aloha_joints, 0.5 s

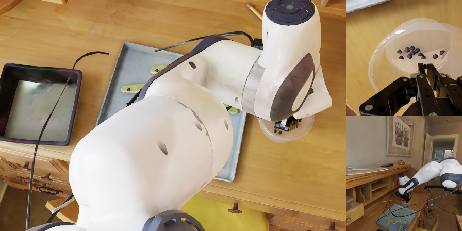R joints 18 59 -43 -87 26 131 88, 653 -245 22, -11 -28 -95, 92 -40 0, 6. Camera 323 -14 843, 36 3 -93, 8 -100 0
[0.323, 1.030, -0.755, -1.525, 0.449, 2.291, 1.531, 0.08]

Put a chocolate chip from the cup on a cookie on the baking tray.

[0.494, 0.894, -0.811, -1.582, 0.417, 2.199, 1.559, 0.00]
